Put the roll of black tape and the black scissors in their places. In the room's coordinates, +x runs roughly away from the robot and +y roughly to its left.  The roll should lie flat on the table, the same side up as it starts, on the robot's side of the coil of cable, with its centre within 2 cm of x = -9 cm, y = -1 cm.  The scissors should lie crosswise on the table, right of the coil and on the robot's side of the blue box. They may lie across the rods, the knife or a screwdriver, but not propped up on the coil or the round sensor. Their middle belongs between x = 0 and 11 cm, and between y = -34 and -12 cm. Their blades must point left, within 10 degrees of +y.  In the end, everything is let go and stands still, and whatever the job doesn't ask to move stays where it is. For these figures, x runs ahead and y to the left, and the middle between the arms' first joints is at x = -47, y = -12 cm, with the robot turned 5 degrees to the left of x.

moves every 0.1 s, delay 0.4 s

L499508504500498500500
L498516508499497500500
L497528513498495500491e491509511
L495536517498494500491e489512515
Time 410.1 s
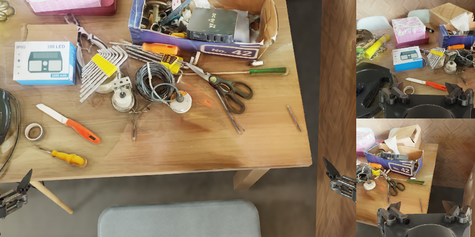C573 R581718302475559577595501530090e604649156 L417716294518558579598498479089e422674151

L496544520498493499486
L494549523498491499491
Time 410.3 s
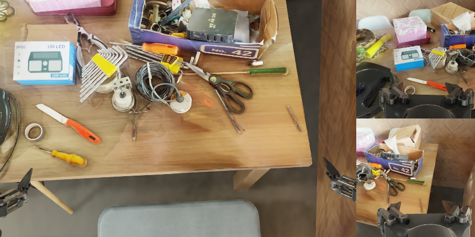C573 R581718302475559577595501530090e604649156 L417718295516558580598499481089e422675151

L495551524498491499488
L496551524497491499492e499525527
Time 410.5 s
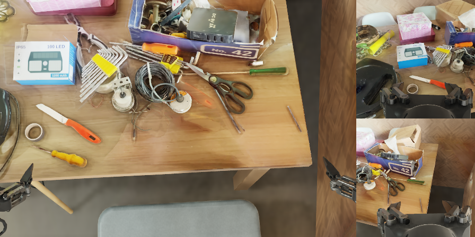C573 R581718302475559577595501530090e604649156 L415724298512559579599499485085e420678154

L496546522497492500494e497521525
L497542519498494500500
